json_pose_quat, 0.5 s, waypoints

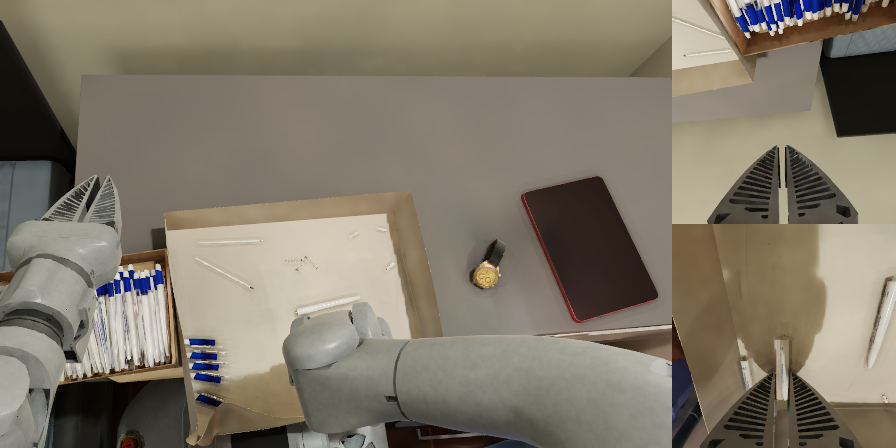R 454 -196 19, 1 -38 -93, 100 4 0, 16. L 689 172 221, 83 -12 -54, 14 99 0, 8. Camera 372 27 881, 34 -19 -92, -14 -98 15
{"right": {"position": [0.454, -0.196, 0.019], "rotation": [0.137, 0.681, 0.707, -0.134], "gripper": 0.016}, "left": {"position": [0.689, 0.172, 0.221], "rotation": [0.476, 0.062, 0.876, -0.034], "gripper": 0.008}}

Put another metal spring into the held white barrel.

{"right": {"position": [0.457, -0.196, 0.018], "rotation": [0.139, 0.679, 0.708, -0.132], "gripper": 0.012}, "left": {"rotation": [0.477, 0.062, 0.876, -0.034], "gripper": 0.007}}
